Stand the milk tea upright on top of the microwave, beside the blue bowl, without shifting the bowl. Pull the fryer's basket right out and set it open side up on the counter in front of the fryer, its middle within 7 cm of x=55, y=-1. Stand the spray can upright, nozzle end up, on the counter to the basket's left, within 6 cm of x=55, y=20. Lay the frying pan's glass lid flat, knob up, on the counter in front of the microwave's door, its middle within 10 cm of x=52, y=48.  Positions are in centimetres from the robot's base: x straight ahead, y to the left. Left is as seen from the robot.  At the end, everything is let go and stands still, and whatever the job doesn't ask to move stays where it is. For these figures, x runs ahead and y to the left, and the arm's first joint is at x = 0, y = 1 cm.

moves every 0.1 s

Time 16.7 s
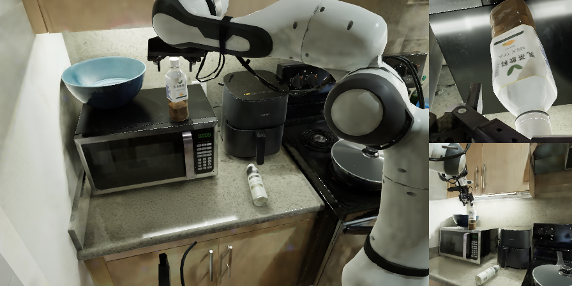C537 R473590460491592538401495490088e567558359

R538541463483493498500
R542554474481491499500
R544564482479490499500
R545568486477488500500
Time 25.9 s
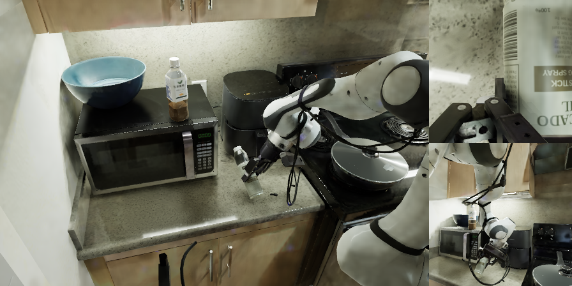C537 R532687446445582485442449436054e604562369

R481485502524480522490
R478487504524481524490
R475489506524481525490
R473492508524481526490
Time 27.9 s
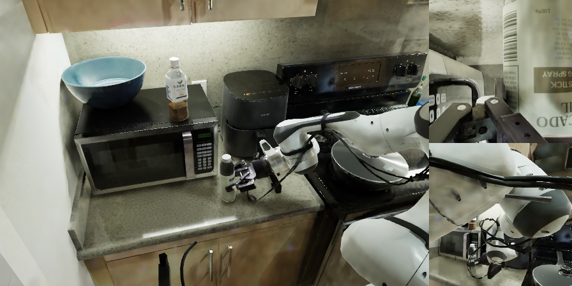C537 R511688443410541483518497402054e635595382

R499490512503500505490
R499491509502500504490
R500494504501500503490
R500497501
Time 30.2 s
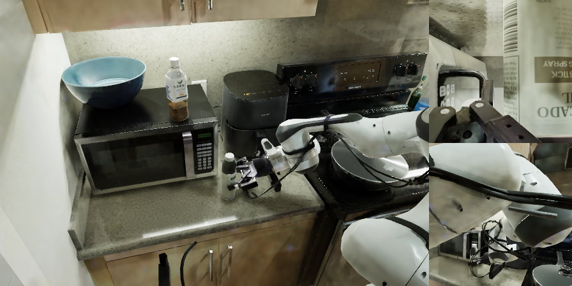C537 R511688445409537483518500402075e636599382

R499506502500500500517
R499505502500500500508
R510500505500501499500
R520493508500502499500
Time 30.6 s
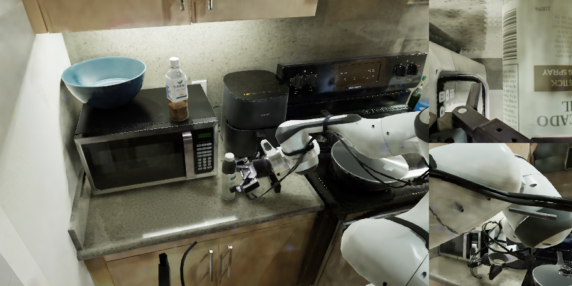C537 R511689445409538483518500402088e637599382

R536485510499505498500
R549478510498506496500
R548474510495510492500
R541472508493513488500
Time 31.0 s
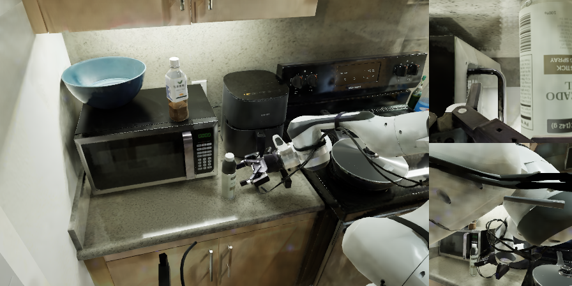C537 R523685451408539490511499401088e640595378

R529473506489517482500
R521475507487521477500
R519478508486525473500
R520479509486526471500
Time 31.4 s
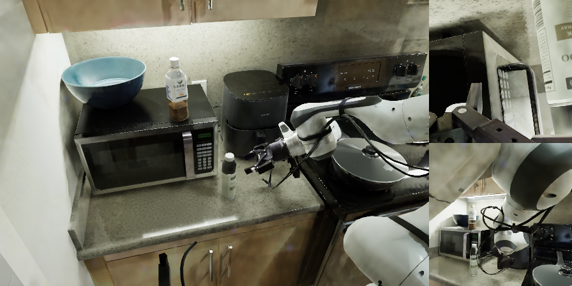C537 R528677457414551501491487401088e635581372

R523482509486527471500
R526483511486529470500
R527484513486530471500
R528484514487532472500
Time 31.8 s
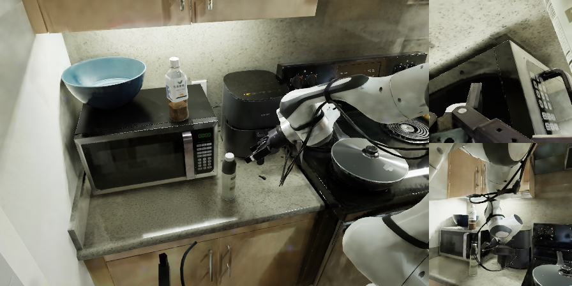C537 R532671462430570511464479409088e619564365

R530484517489534473500
R531482520490535475500
R531480522492536478500
R531478524494537480500
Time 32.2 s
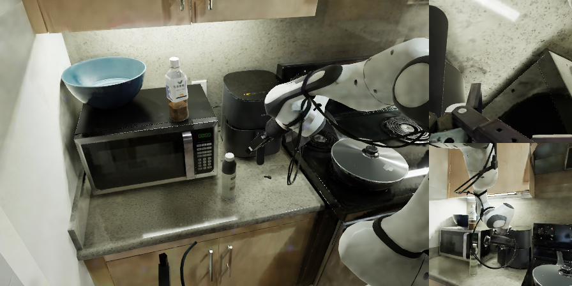C537 R538667468453586521434481427088e600554359

R529479524495538483500
R528481524496538485500
R525483523498536488500
R522486521499534491500
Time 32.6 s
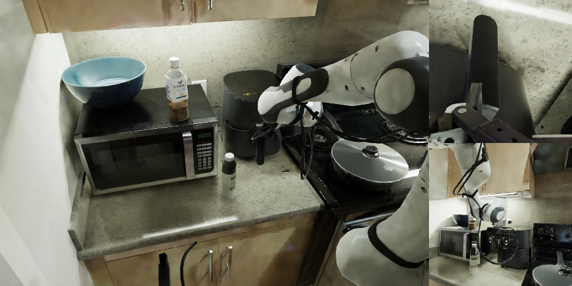C537 R545662475476593529412492454088e592552356

R520488518500530493500
R518490516500527494500
R515492512499523495500
R513493509499520496500
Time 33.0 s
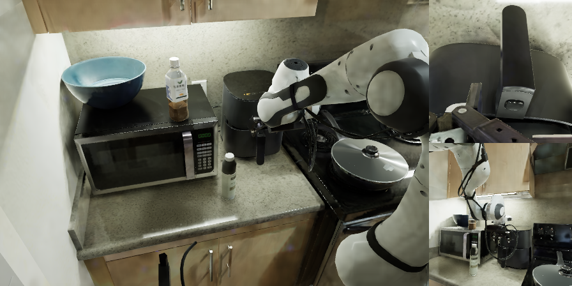C537 R549659480489593534404498474088e589552356

R510495506499516498500
R508497504499513499500
R506500502499509499500
R505501500499506500500
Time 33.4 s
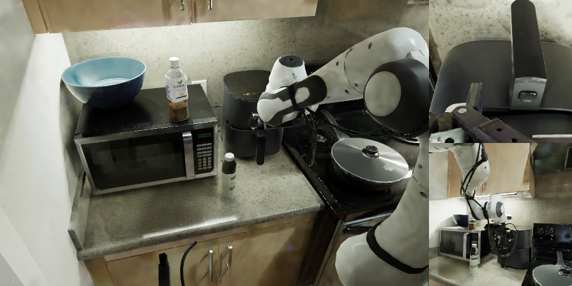C537 R551657482495594535401500485088e588553356

R503502499499505500500
R503503499499504500500
R503503499499504500500
R502502499499503500500
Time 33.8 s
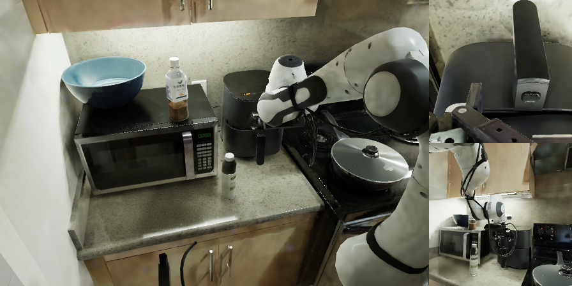C537 R551658482496594535401500488088e588553356

R501502500
R501501500
hold
hold
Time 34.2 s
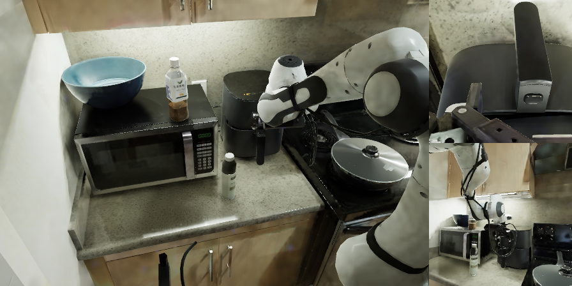C537 R552658482496594534401500489088e588553357

R498507507
R496513513
R493522520
R491528526
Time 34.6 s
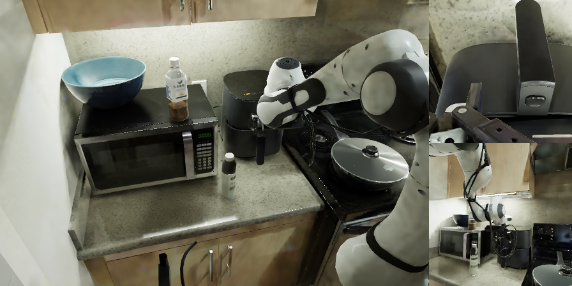C537 R551660484497594534401501489088e589554359

R491531528
R491530527
R492523522
R493519518
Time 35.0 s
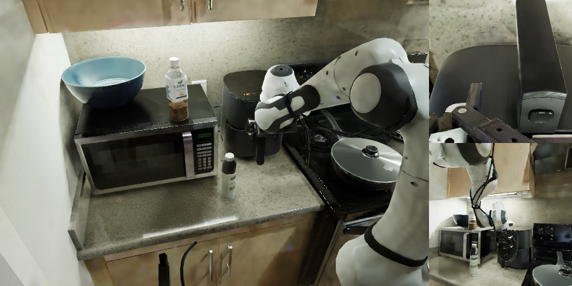C537 R550670490498595532401502489088e589560369

R494515515
R495512513
R496510511
R496509510
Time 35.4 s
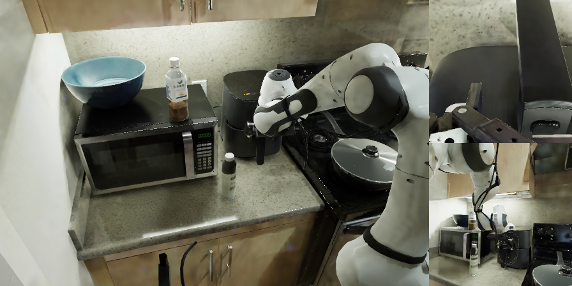C537 R549675492498595532401501489088e589563373

R496508509
R496506508
R496503507502499502460
R497501506502499502460
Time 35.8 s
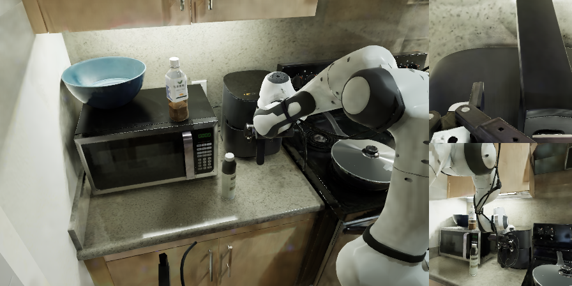C537 R549677493498595532401501489085e589565375

R497499505502499502460
R497498504502499502460
R497498503502499502460
R497498503502499501460
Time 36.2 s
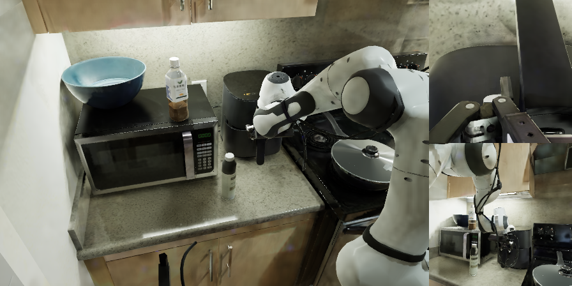C537 R549677494497594533401501489040e589565375

R498498502502499501460
R499499501501499501464
R500499501501499501465
R500499501501499501465
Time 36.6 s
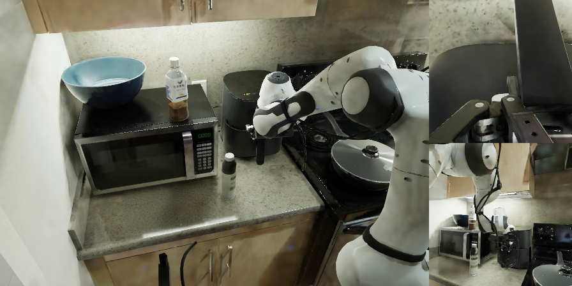C537 R548677494497594533401501489035e589565375

hold
hold
hold
hold
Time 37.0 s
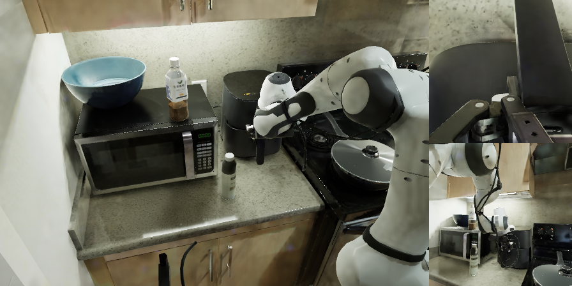C537 R548677495496594534401500488035e589565375

R500497498
R500494497
R500494497
R500494497
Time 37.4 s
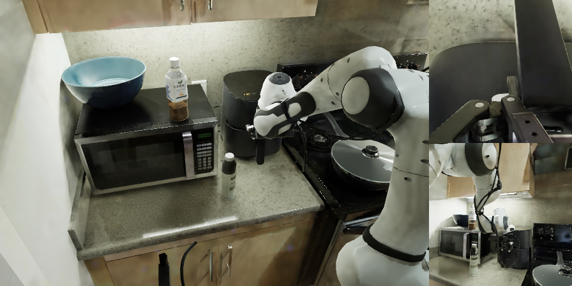C537 R548677495496594534401500488035e589565375

R500494497
R500494497
R500494497
R500494497
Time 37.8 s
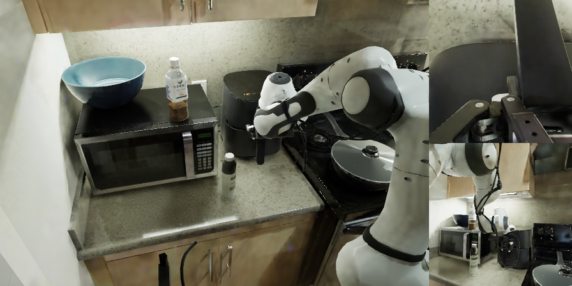C537 R549677495496594534401500488035e589565375

R500494497
R500494497
R499495497
R500495497
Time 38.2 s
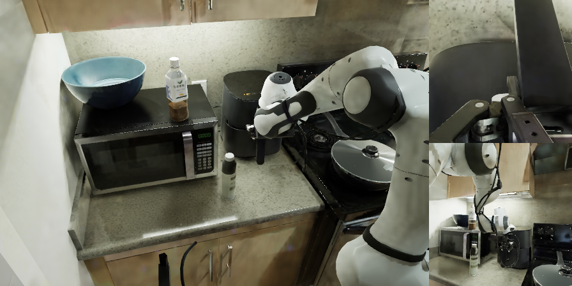C537 R548677494495594534401499488035e590565375

R500496498
R501497500
R501498501
R501499501
R501499501
R501499501
R501499501
R501499501
R501499501
R501499501
R501499501
R501499501
R503499496
R504499491
R507499483
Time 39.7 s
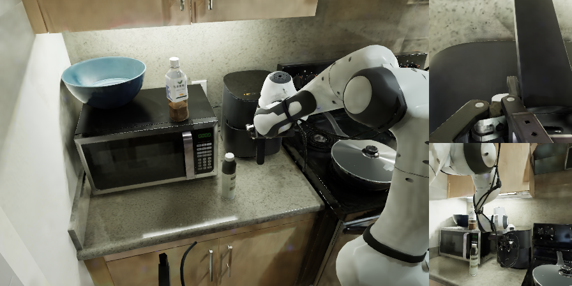C537 R548676493495594534401500488035e589564374

R509499475
R510499469
R510499466
R510500465
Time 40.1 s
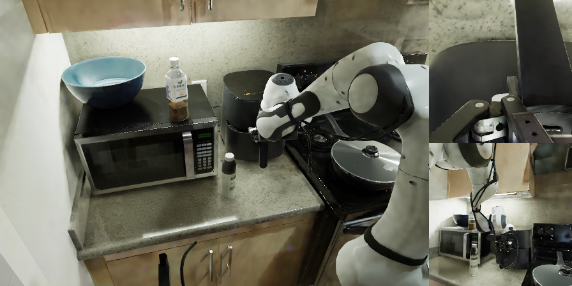C537 R551675487497594533401501489035e589560369

R510500465
R510501462
R510502460
R511502454501497501490
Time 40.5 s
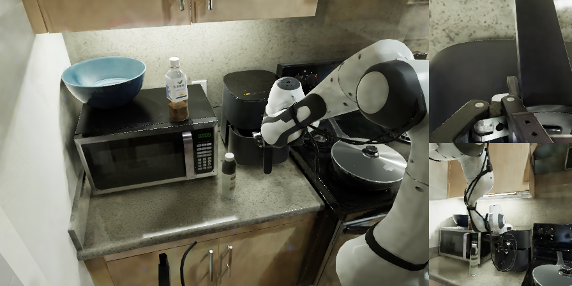C537 R553675479498594533401501490035e589556363

R512502450501496501490
R510502460501495501490
R510502459502495501490
R511501458502495501490
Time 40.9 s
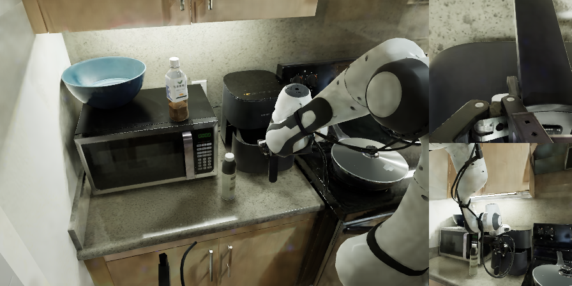C537 R557675466497595532401500488035e588551353

R508501467502495501490
R510500463502495500490
R511500460502495500490
R509500469503495500490
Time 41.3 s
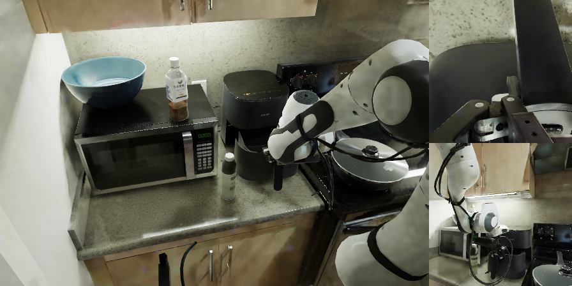C537 R559676455495595531401500486035e586548345

R510499465503496500490
R512499462503495500490
R510499470503496500490
R511498467503496499490
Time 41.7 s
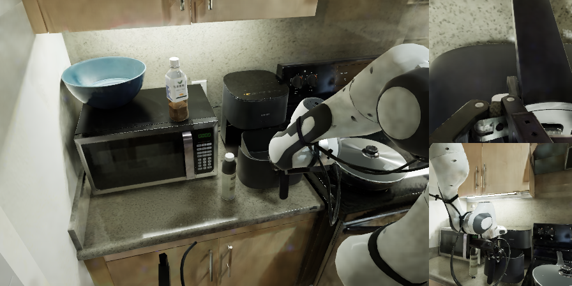C537 R563676445494595531401499484035e583546336

R511498465504496499490
R512498462504496499490
R512497464504497499490
R511496471504497499490
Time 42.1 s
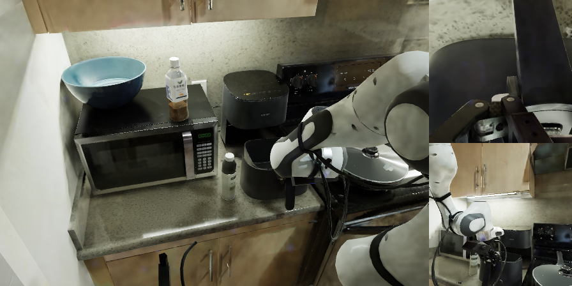C537 R565677435494595531401499483035e581545327

R510498476504497499490
R509499482504497499490
R508501486504497499490
R506500493504497500490
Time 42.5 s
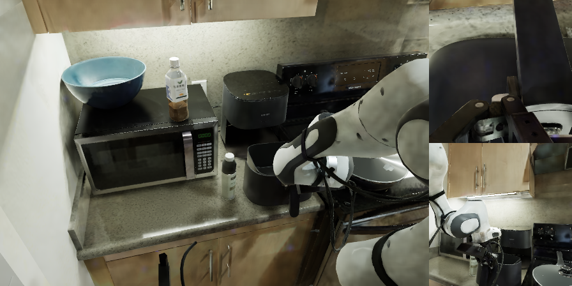C537 R567677427494595531401499484035e581545320

R504503497503497500490
R503505500503497500490
R502508502503497500490
R501507502503498500490
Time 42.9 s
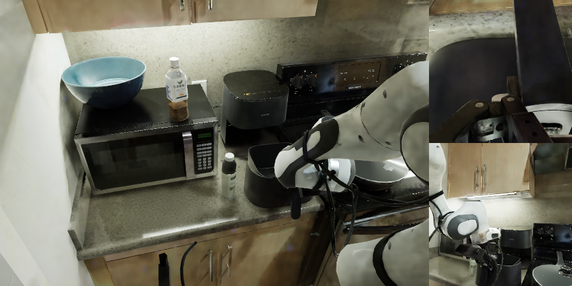C537 R568678426494594532401499483035e581545319

R501510503502498499490
R501512504
R500512505
R500512505
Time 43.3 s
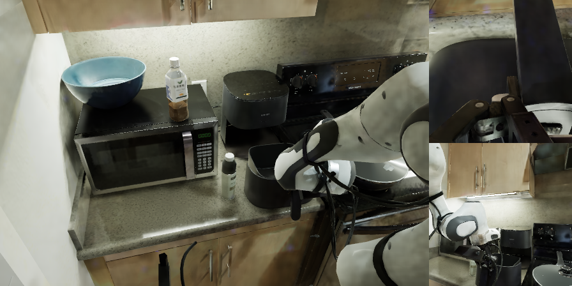C537 R568679425494594533401500483035e581545319

R500510506
R500509506
R499508506
R499508506
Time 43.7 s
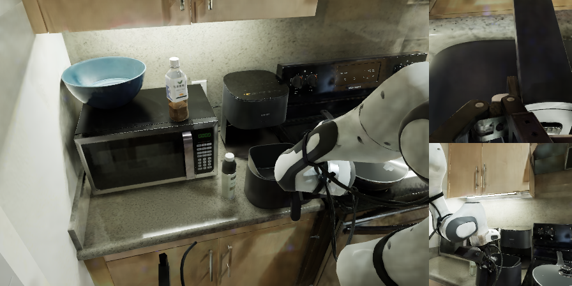C537 R569680425494594533401500483035e581545320

R499507506
R499505505
R499502504
R498501502
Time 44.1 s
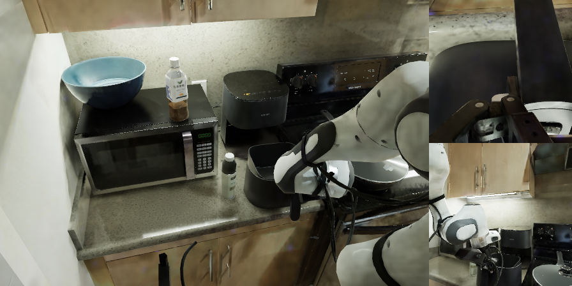C537 R569681426494594534402501482035e582545323

R498501502
hold
hold
hold
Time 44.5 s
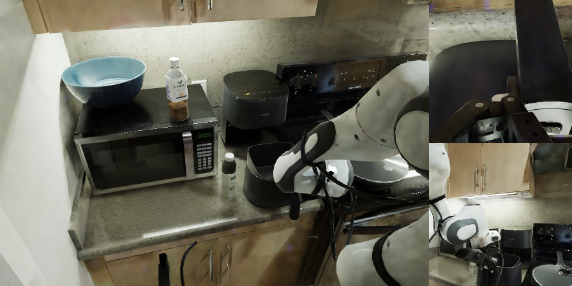C537 R568681427494594534402501481035e582545324

hold
R501501498
R501501498
R501501498
R501501498
R501501498499500500540
R501501498499500500540
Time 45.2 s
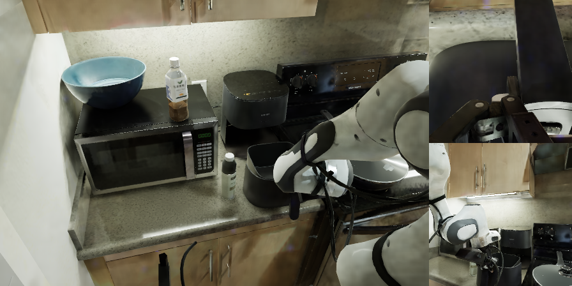C537 R568681427494594534402501481039e582545324

R501500498499500500540
R501501497499500501540
R502490493498501500535
R503478489497502500526
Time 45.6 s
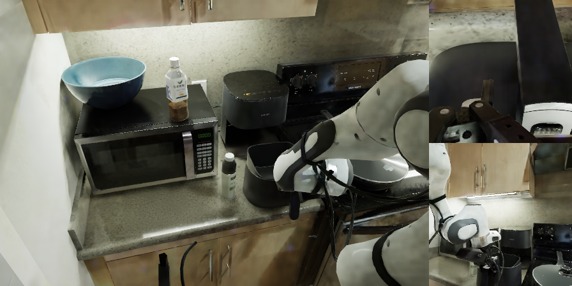C537 R568681427494594533402500480071e582545324

R507460489495503500517
R512444489495505499508
R523439499494506499500
R530440507494507498500
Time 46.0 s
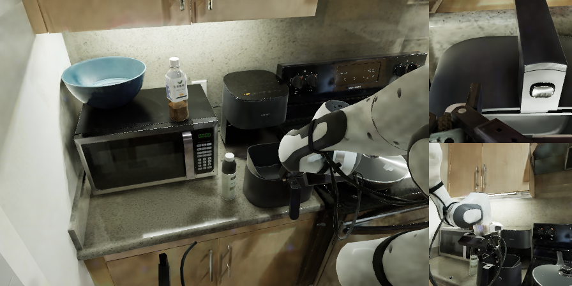C537 R571668426494596526402499482088e581546311

R539448522493507498500
R545456534492508498500
R552463542491508499500
R556469547490508500500
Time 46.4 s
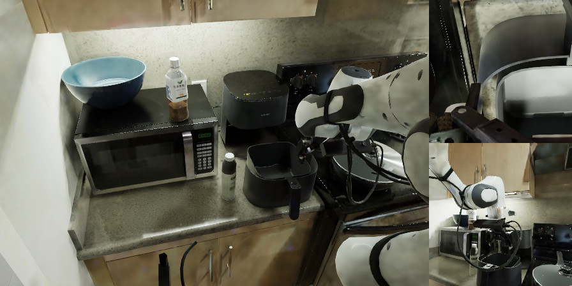C537 R583654433498598521401501486088e580546309

R561477545490507500500
R564483543490506501500
R567488538491504501500
R570491534492503501500
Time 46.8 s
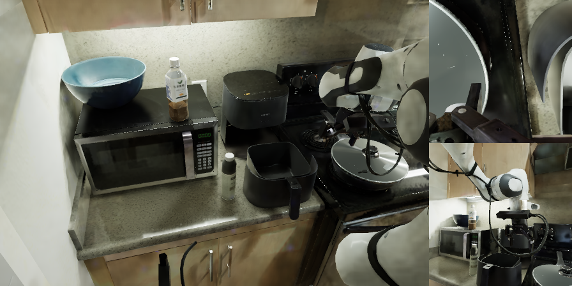C537 R606647445499599512400500493088e586545325

R571492531493503500500
R570492529493503500500
R563493527493502500500
R557493525494502500500
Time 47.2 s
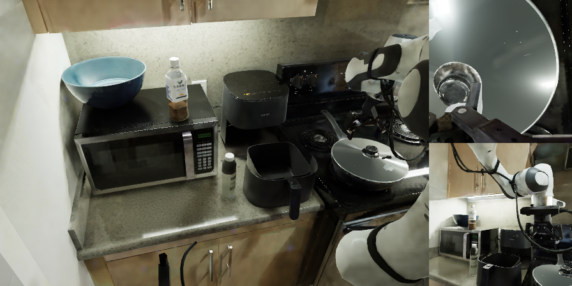C537 R629645451500600505400500497088e594546337

R545494523495502500500
R537494520496501500500
R525495516497501500500
R516495513
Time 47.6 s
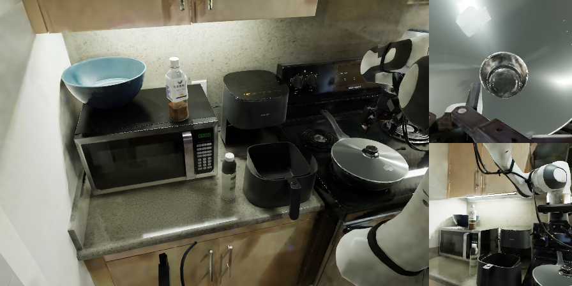C537 R641644455500600502400500498088e599548345

R507496510
R500497507
R497497505
R495497503
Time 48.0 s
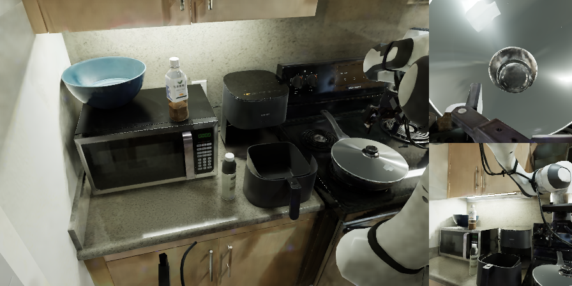C537 R644643456500600501400500499088e601549347

R495497503
R495497502
R495498502
R495499502
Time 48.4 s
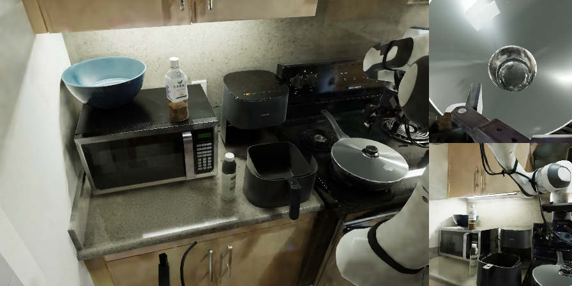C537 R644643457500600501400500498088e601549347

R496499502
R497500501
hold
hold
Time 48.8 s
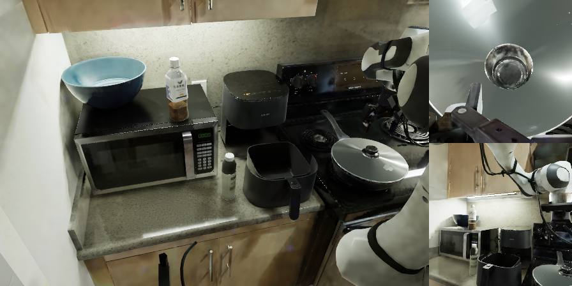C537 R643643457500600501400500498088e600549347

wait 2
R503507503
R505514507
R508523511
R511530516
R512533517
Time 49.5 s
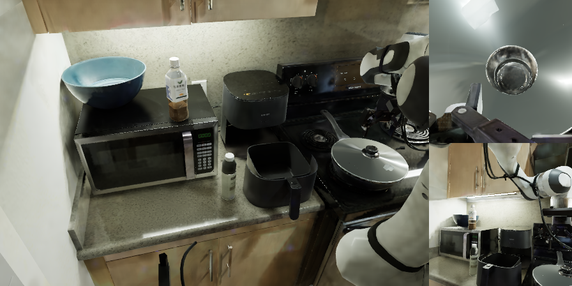C537 R644649459500600499400500498088e602551351

R512534516
R510532512
R509528509
R507522506
